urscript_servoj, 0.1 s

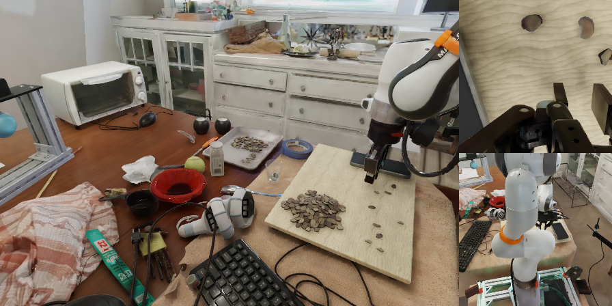R joints -7 3 -19 -153 3 155 -17, 370 -180 69, -2 2 -100, 19 98 1, 27. Camera 382 535 501, 46 -73 -51, -85 -53 0
servoj([-0.1212, 0.0602, -0.3277, -2.6655, 0.0515, 2.7023, -0.3025])
rq_move(178)

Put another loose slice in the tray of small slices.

servoj([-0.1310, 0.1182, -0.3264, -2.6428, 0.0780, 2.7628, -0.3511])
rq_move(179)
